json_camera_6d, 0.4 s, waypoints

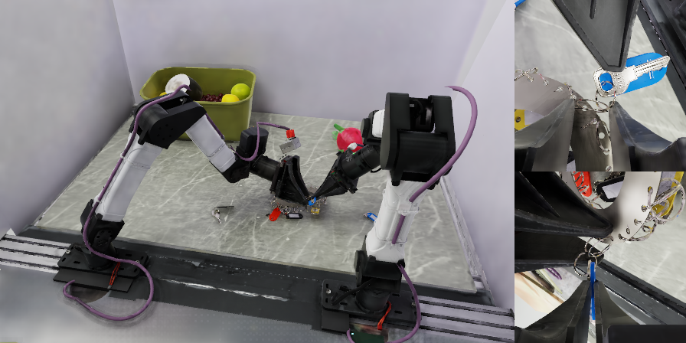R 156 56 899, -66 48 58, 66 74 13, 4. L 127 69 924, 87 37 -32, -43 27 -86, 26. Camera 705, 0 -78 -62
{"right": {"position": [0.156, 0.056, 0.899], "rotation": [0.365, -0.467, 0.805, 0.660, 0.740, 0.130], "gripper": 0.004}, "left": {"position": [0.127, 0.069, 0.924], "rotation": [0.228, -0.889, -0.396, -0.432, 0.272, -0.860], "gripper": 0.026}}

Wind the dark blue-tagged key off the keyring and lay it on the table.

{"right": {"position": [0.156, 0.056, 0.899], "rotation": [0.362, -0.464, 0.808, 0.657, 0.742, 0.132], "gripper": 0.000}, "left": {"position": [0.126, 0.070, 0.924], "rotation": [0.227, -0.890, -0.395, -0.429, 0.273, -0.861], "gripper": 0.022}}
